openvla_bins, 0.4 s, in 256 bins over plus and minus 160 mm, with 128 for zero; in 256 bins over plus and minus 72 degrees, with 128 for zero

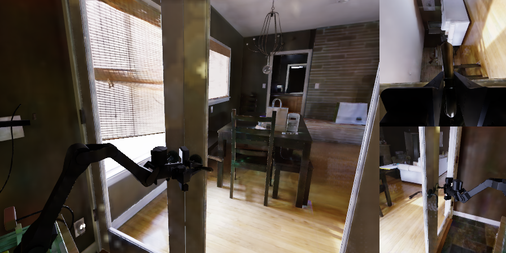R 44 177 813, 95 -5 31, -3 97 24, 11. Camera 546, 0 -98 -22

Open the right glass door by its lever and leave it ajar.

128 123 128 121 129 117 0
